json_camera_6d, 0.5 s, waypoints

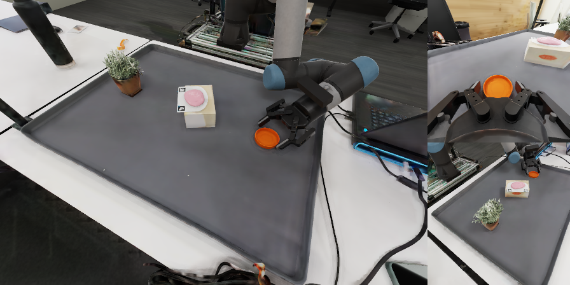R 162 -22 503, -80 58 19, -41 -74 53, 85. Camera 408, 3 -59 -80
{"arm": {"position": [0.162, -0.022, 0.503], "rotation": [-0.445, -0.345, -0.826, -0.412, -0.740, 0.531], "gripper": 0.085}}

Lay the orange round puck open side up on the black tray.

{"arm": {"position": [0.190, -0.047, 0.489], "rotation": [-0.444, -0.346, -0.827, -0.414, -0.739, 0.531], "gripper": 0.085}}
